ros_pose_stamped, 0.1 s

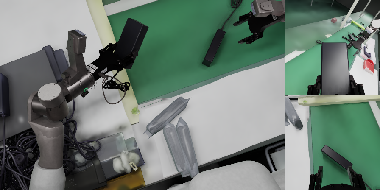R 480 -337 138, 10 67 -74, 99 -14 0, 56. L 493 58 290, 37 -89 -28, -78 -46 43, 60. Camera 141 131 1255, 21 -7 -97, -33 -94 0
right_pose: {position: {x: 0.4800, y: -0.3367, z: 0.1384}, orientation: {x: -0.704, y: -0.612, z: -0.273, w: 0.235}}
right_gripper: {position: 0.0565}
left_pose: {position: {x: 0.4933, y: 0.0576, z: 0.2904}, orientation: {x: 0.749, y: -0.282, z: 0.409, w: 0.438}}
left_gripper: {position: 0.0595}

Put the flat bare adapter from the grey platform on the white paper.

right_gripper: {position: 0.0562}
left_pose: {position: {x: 0.4619, y: -0.0529, z: 0.3250}, orientation: {x: 0.715, y: -0.353, z: 0.383, w: 0.467}}
left_gripper: {position: 0.0193}
